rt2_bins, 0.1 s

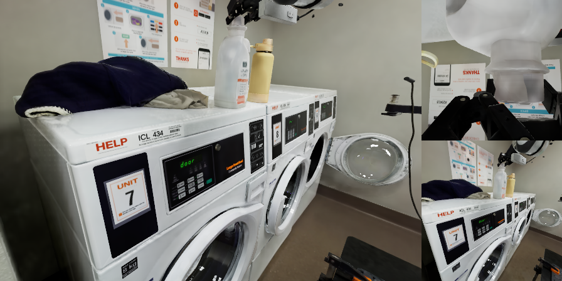R 665 -201 286, 85 -27 -45, 30 95 0, 52. Camera 207 445 136, 60 -73 -34, -76 -65 6

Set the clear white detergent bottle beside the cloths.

0 128 128 134 128 128 128 219
